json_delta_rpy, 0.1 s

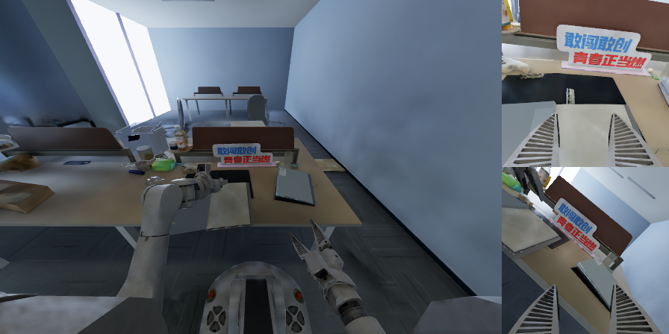R 212 -178 134, 97 11 -21, 22 -74 64, 85. L 475 200 153, 82 -8 -56, -1 -99 12, 82. Base. Camera -113 23 636, 84 0 -55, 0 -100 0

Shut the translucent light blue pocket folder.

{"right": {"position": {"x": -0.3, "y": 4.5, "z": -4.9}, "rotation": {"roll": -2.3, "pitch": -0.8, "yaw": 0.9}, "grip": 0.66}, "left": {"position": {"x": 12.2, "y": -5.0, "z": -6.2}, "rotation": {"roll": 0.5, "pitch": 0.8, "yaw": -0.3}, "grip": 0.64}}
